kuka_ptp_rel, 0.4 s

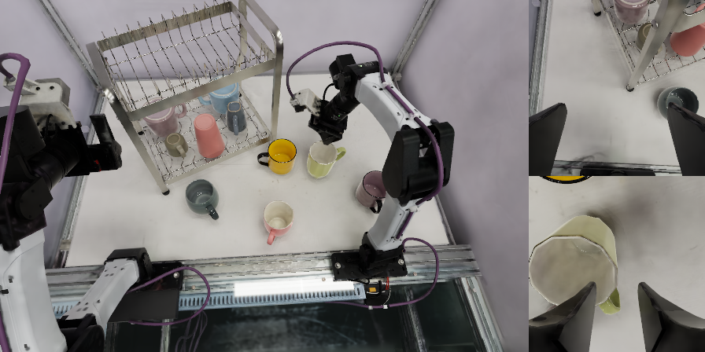R joints 10 104 91 -68 -19 -63, 353 -218 141, 10 36 -93, 96 -26 0, 38. L joints 1 48 86 -70 0 0, 188 314 367, 85 4 -52, 4 -100 0, 90. Camera -155 -4 857, 47 -3 -88, -6 -100 0

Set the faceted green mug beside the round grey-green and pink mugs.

R: PTP_REL {A1 -0.13, A2 0.54, A3 -5.20, A4 4.59, A5 -0.25, A6 -0.57}
R: GRIP(38.6)
L: GRIP(90.8)
